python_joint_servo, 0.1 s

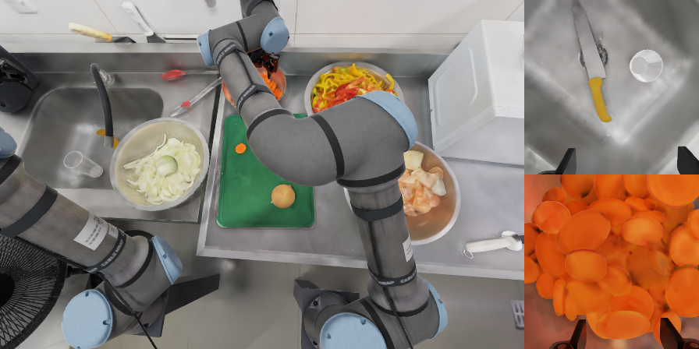R joints -63 -143 -50 -77 90 -138, 793 -24 282, 0 0 -100, 26 97 0, 66. L joints -42 -121 -69 -80 90 -175, 573 712 408, 0 0 -100, -67 74 0, 88. Camera 152 -118 1020, 32 7 -94, 8 -100 -5
right.servo_j([-1.097, -2.502, -0.867, -1.345, 1.570, -2.410])
right.gripper.move(0.066)
left.servo_j([-0.739, -2.113, -1.210, -1.388, 1.568, -3.046])
left.gripper.move(0.088)

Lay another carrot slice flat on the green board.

right.servo_j([-1.097, -2.505, -0.871, -1.338, 1.570, -2.409])
right.gripper.move(0.067)
